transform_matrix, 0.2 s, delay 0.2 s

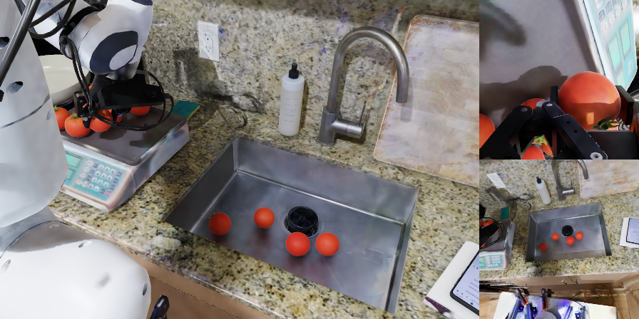R 394 392 305, -10 43 -90, -91 33 26, 58. Camera -92 -307 825, 66 41 -63, 53 -85 0
matrix: -0.409 -0.907 -0.103 0.394 -0.839 0.330 0.433 0.392 -0.358 0.263 -0.896 0.305; gripper: 0.058

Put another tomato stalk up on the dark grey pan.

matrix: -0.372 -0.924 -0.083 0.390 -0.839 0.297 0.456 0.405 -0.397 0.239 -0.886 0.261; gripper: 0.018
